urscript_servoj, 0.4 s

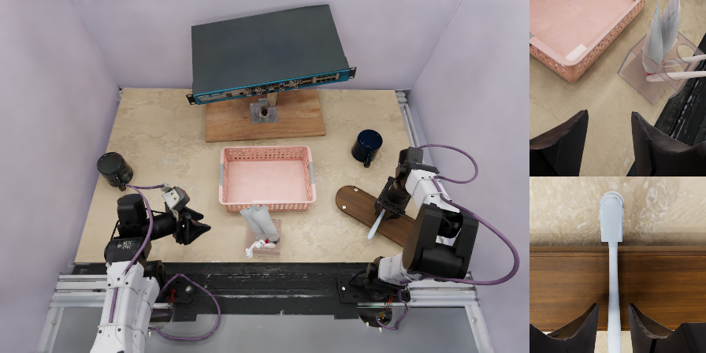R joints -16 82 48 -46 3 18, 220 -363 48, 13 -9 -99, -56 -83 1, 26. L joints 5 26 19 -31 59 19, 160 177 133, 47 -82 -34, -79 -56 25, 42. Camera -160 17 970, 48 -1 -88, 0 -100 1
servoj([-0.2803, 1.4379, 0.8424, -0.8085, 0.0504, 0.3141]) # right
rq_move(179) # right
servoj([0.0941, 0.4602, 0.3316, -0.5396, 1.0296, 0.3310]) # left
rq_move(133) # left

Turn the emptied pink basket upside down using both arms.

servoj([-0.2733, 1.3849, 1.0021, -0.9803, 0.0089, 0.2305]) # right
rq_move(134) # left
